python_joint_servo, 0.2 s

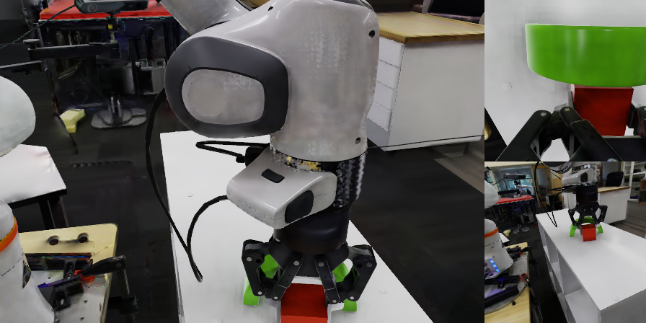R joints -31 -7 7 -145 0 139 81, 413 -188 30, 0 0 -100, 96 -26 0, 51. Camera 282 -507 401, 16 88 -45, 98 -19 0
arm.servo_j([-0.544, -0.121, 0.121, -2.523, -0.003, 2.418, 1.408])
arm.gripper.move(0.051)

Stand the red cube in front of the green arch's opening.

arm.servo_j([-0.544, -0.123, 0.119, -2.526, -0.001, 2.420, 1.398])
arm.gripper.move(0.012)
